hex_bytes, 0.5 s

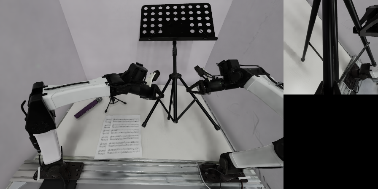R 250 354 447, -84 47 26, -53 -62 -58, 13. L 105 374 425, 83 50 25, 53 -56 -64, 13. Camera 676, 1 66 76, 100 -2 0

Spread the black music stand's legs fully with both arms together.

85052888A8987324F6FFF7D95B69E49138DDB0DFFF
